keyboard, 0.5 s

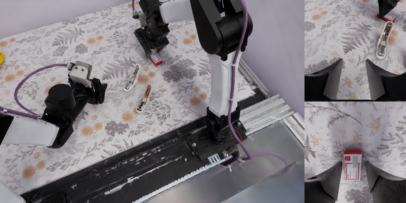R 1 663 593, -23 91 34, 83 0 56, 49. L -192 612 405, 32 21 92, 95 -1 -32, 49. Camera 690, 0 88 47, 100 0 0

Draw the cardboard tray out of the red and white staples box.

-
